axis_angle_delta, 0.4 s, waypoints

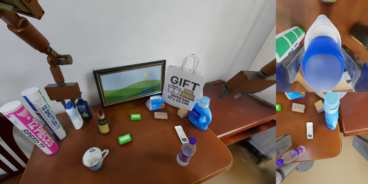R 496 -446 362, 31 16 -94, 13 -98 -13, 84. L 567 418 225, -13 -2 -99, 11 -99 1, 43. Base. Camera 71 2 716, 79 0 -61, 0 -100 0

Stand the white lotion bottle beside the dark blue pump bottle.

right position: 0.0 0.0 0.1; rotation: -0.47 -0.77 0.43 0.3; gripper: 8.4
left position: -1.5 -0.2 1.7; rotation: 0.40 0.73 -0.56 0.9; gripper: 3.2
base: 0.0 0.0 0.0
